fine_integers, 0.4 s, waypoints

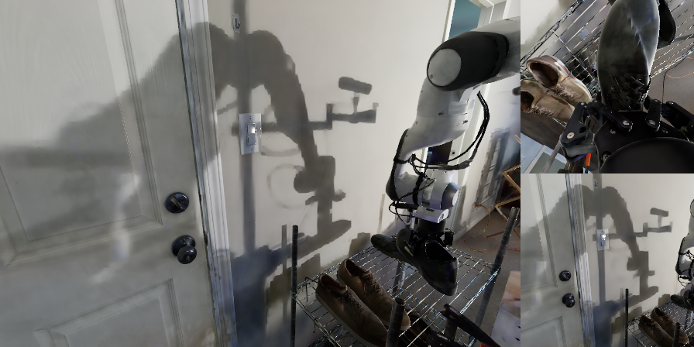R 330 -318 -41, -1 0 -100, -68 -74 0, 83. Camera 141 554 476, 80 -55 -27, -57 -82 -4
32965,-31754,-4110,29266,-11396,-129,8348

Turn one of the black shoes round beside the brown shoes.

32885,-31614,-4135,31399,720,-174,4335
